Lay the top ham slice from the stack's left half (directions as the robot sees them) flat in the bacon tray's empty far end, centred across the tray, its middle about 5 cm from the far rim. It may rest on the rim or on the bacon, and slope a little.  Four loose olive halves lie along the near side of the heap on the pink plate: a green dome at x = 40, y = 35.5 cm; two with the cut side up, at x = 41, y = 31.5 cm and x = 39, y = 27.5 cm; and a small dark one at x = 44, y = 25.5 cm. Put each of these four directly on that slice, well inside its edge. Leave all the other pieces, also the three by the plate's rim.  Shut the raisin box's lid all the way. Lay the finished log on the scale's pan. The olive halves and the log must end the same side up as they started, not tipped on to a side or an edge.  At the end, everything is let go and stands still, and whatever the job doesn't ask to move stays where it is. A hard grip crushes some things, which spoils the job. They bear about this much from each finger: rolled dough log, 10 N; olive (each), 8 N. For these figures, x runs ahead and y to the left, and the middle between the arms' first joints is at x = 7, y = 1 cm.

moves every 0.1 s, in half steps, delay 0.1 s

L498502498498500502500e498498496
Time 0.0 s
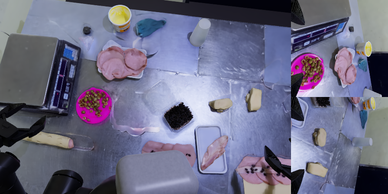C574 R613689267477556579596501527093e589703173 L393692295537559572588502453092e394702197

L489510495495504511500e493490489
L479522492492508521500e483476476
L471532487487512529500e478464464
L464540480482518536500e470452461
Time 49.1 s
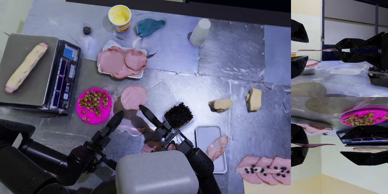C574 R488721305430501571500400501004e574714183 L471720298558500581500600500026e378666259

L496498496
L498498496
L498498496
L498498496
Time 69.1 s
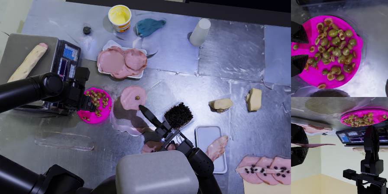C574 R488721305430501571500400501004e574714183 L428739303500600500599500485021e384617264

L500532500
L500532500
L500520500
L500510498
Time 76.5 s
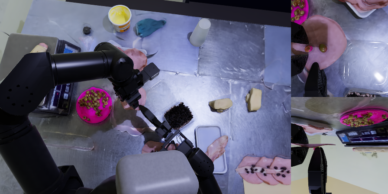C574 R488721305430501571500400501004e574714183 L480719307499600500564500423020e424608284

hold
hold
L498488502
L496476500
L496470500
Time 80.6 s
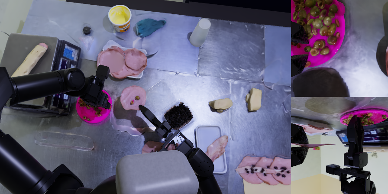C574 R488721305430501571500400501004e574714183 L443746309499600499596500473020e393626277

L502500502500500500495
L502500500500500500495
L500500500500500500495
hold
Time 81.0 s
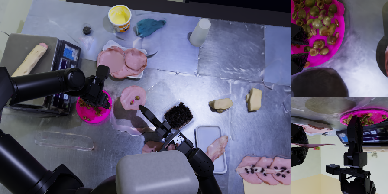C574 R488721305430501571500400501004e574714183 L443746309499600500596501473014e393626277

hold
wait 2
L500490500
L500480500
L500472502
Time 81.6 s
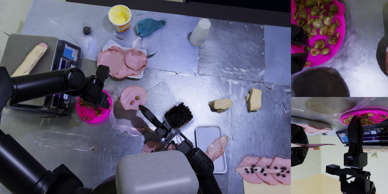C574 R488721305430501571500400501004e574714183 L443745309499600499596500473013e393625277

L500470502
L500470502
L498470502
L498468502
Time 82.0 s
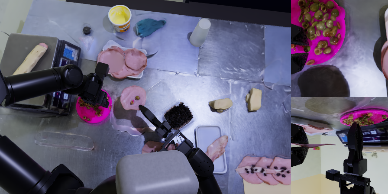C574 R488721305430501571500400501004e574714183 L443740309499600499596500473013e392622275

L498468502
L500480502
L500480500
L500474500
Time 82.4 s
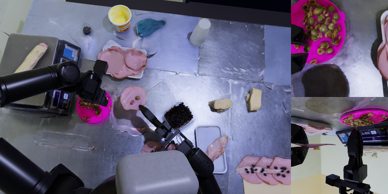C574 R488721305430501571500400501004e574714183 L443735309499600499596500473013e392620273

L498468502
L498468502
L498468502
L500470502
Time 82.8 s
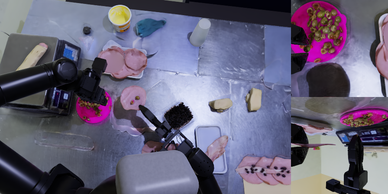C574 R488721305430501571500400501004e574714183 L443729309499600499596500473013e391618271

L500480502
L498480502
L498474502
L498468504
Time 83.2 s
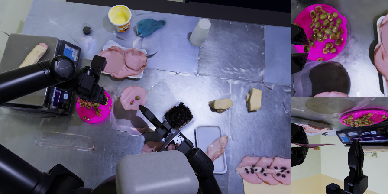C574 R488721305430501571500400501004e574714183 L443724309499600499596500472013e391616270

L498468504
L498468502
L498468502
L498478504
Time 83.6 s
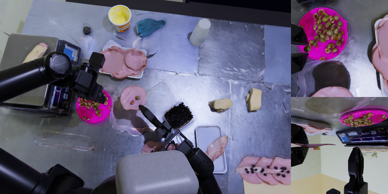C574 R488721305430501571500400501004e574714183 L443718309500600499596500473013e390613268

L498492504
hold
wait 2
L507496511502504502500e511496507
L534490537504516504500e546486534
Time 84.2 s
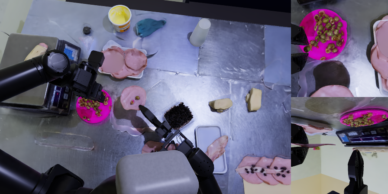C574 R488721305430501571500400501004e574714183 L443716309499600499596501472013e392612269

L580486558505530506500e593480563
L629488559504542504500e631488579
L663496538500546498500e642504576
L662506508496540496500e631516561
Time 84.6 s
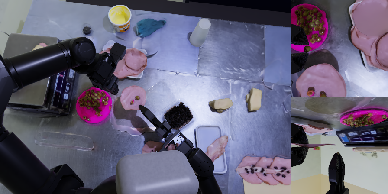C574 R488721305430501571500400501004e574714183 L462714319497600502588503452013e408610279

L616508494496528496500e590518537
L552506495498512498500e540512516
L512502501
hold
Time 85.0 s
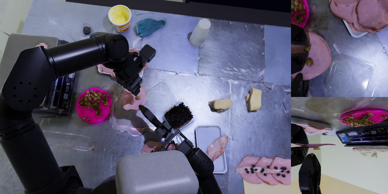C574 R488721305430501571500400501004e574714183 L480715319499600500579501439013e424612286

hold
hold
L502512500
L502524500
L500530498
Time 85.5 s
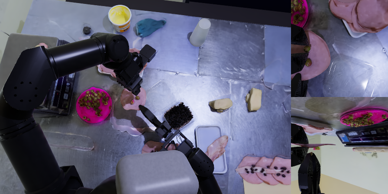C574 R488721305430501571500400501004e574714183 L480716319499600501579501439013e424612286

L500520498
L500510498
L500504500500500500511
L500502500500500500511
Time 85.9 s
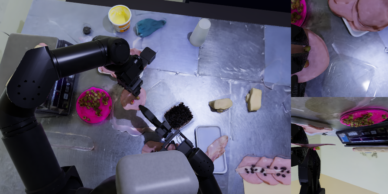C574 R488721305430501571500400501004e574714183 L480719319499600500579501439014e425614287

L498500500500500500509
hold
hold
hold
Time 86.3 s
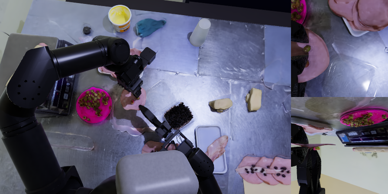C574 R488721305430501571500400501004e574714183 L480720319499600500579501439023e425614287

hold
L498488500
L496476498
L496468500
L496470500
L490476497
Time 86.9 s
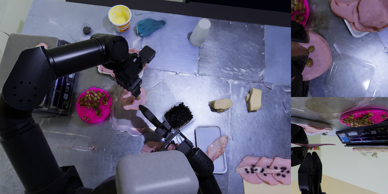C574 R488721305430501571500400501004e574714183 L480715318499600500579500438023e424612286

L481480494
L477480490e486476483
L477480490e488474481
L477480492
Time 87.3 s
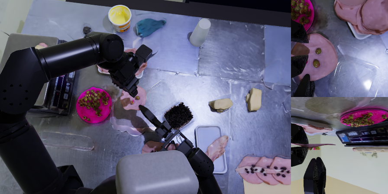C574 R488721305430501571500400501004e574714183 L477711317500600500579500439023e421609284

L477482490
L477480490
L477480490
L487488493
